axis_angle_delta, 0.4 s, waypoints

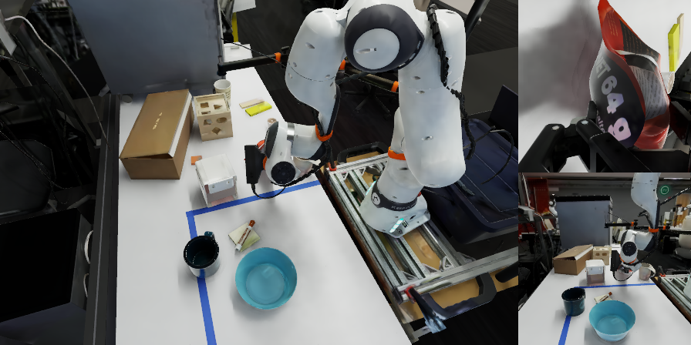R 271 -363 74, -15 -79 -60, -13 -58 80, 70. Camera 529 366 871, -18 -62 -76, -96 28 0

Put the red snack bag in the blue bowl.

position: 3.4 11.4 10.2; rotation: 0.17 -0.83 -0.54 10.0; gripper: 7.0
